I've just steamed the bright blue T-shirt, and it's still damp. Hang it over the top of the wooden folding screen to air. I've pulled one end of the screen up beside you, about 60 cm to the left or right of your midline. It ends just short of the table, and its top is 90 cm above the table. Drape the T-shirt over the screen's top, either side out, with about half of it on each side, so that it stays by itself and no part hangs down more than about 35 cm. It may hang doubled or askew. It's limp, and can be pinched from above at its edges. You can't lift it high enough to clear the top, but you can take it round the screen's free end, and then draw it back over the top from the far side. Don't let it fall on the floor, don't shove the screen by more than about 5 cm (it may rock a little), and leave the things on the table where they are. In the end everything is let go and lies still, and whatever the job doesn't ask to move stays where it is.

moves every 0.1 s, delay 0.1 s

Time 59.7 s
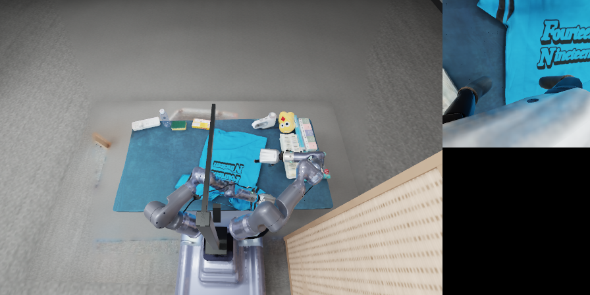C561 R556792385484599504405483526063e591716336 L557833336497599516596507473004e476733342

hold
hold
hold
hold
L497490500
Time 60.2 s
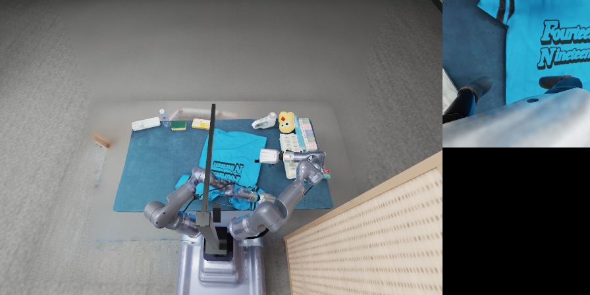C561 R556792385484599504405483526063e591716336 L557832336497599515596507474004e476731342

L494481500500500499500
L492473501499499497500
L489470502499499497500
L486466502499499497500
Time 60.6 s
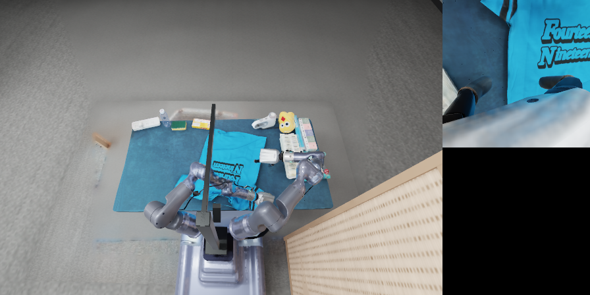C561 R556792385484599504405483526063e591716336 L554825336499599515596505473004e474724345

L485464503499500497500
L483465503
L482465505500500497500
L480466505500499497500
